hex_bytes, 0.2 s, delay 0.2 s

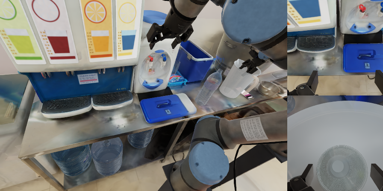R 856 551 935, -43 90 8, 20 0 98, 87. L 98 228 509, -16 88 45, 95 1 32, 87. Camera 765, 9 69 72, 99 -12 0

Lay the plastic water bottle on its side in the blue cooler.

7F77FC767800800800000800800800800800800000
